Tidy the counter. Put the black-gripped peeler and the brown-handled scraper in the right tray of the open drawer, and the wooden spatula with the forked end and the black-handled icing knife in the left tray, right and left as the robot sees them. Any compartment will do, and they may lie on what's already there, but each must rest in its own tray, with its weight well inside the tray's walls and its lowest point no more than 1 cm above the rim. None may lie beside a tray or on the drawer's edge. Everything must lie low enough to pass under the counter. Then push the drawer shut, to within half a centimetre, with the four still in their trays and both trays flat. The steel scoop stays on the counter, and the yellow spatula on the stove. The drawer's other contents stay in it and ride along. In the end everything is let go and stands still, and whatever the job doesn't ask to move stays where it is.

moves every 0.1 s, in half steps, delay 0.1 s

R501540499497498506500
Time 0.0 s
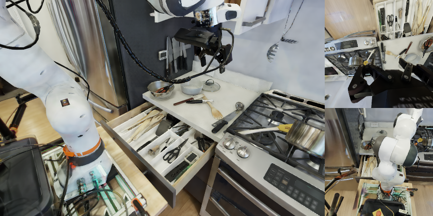C536 R549560395526596513444504583083e422483343

R503578500495498510500
R506636500491496517491
R511676500489494518491
R515700502489492521488
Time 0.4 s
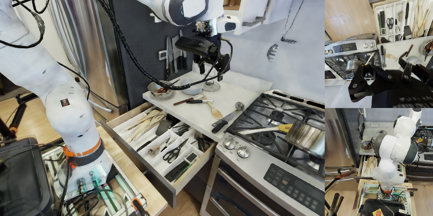C536 R549571394521597509444504582077e426483346

R517708504488492522495
R518706505488490522491
R521704508488490522495
R539696521486490523489
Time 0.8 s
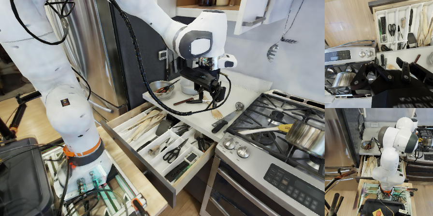C536 R549606394507600502440503580064e446486359

R559688535483490526493
R599660566482490528488
R631640592482488528493
R639600606483488526491
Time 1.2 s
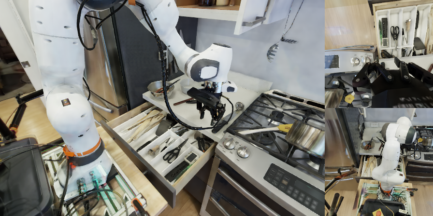C536 R555628397496600494437502578053e464495371

R638568609485490525500
R600538579491494519500
R564518549495498513500
R534508526500500508500
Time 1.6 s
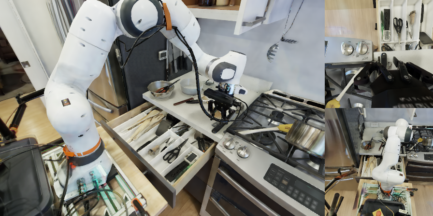C536 R571639410487598486433502574046e481513384

R515500511501500507500
R507494505
R503494503
R501496504
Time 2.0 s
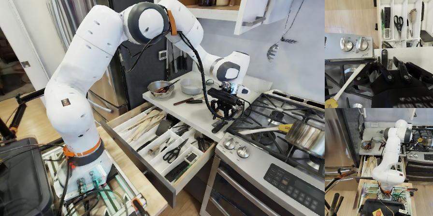C536 R574639412485598485433501575046e485518386

R500500503
R497504503
R497504503
R499502501
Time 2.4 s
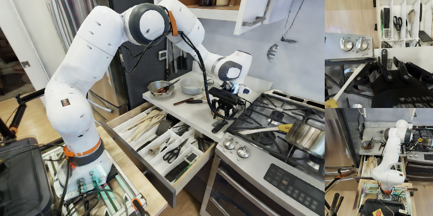C536 R574639412484598486433500574046e485518386

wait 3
R500526500
R500554500500496500500
R500568500
R506574500
